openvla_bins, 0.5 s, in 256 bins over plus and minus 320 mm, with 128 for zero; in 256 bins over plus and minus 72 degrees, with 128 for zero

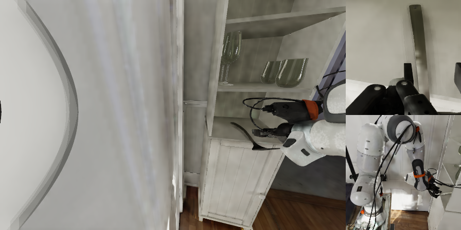R 392 75 489, 1 9 100, 100 -3 -1, 45. Camera 704, -3 -92 -38

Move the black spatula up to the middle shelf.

129 133 147 127 127 128 130
